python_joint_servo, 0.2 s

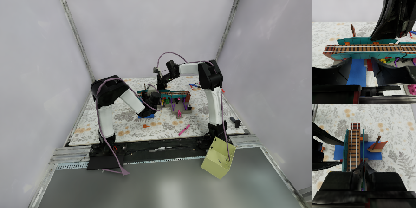R joints 24 121 95 -30 -52 -50, 403 7 121, 0 87 -50, 100 1 1, 5. L joints -58 101 37 46 -56 -16, 324 47 102, 99 0 -17, 0 -100 0, 68. Camera -381 67 707, 73 -6 -69, -8 -100 0
right.servo_j([0.410, 2.116, 1.655, -0.523, -0.909, -0.872])
right.gripper.move(0.005)
left.servo_j([-1.013, 1.770, 0.647, 0.794, -0.978, -0.281])
left.gripper.move(0.068)

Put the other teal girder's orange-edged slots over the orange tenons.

right.servo_j([0.413, 2.113, 1.662, -0.542, -0.901, -0.873])
right.gripper.move(0.000)
left.gripper.move(0.069)
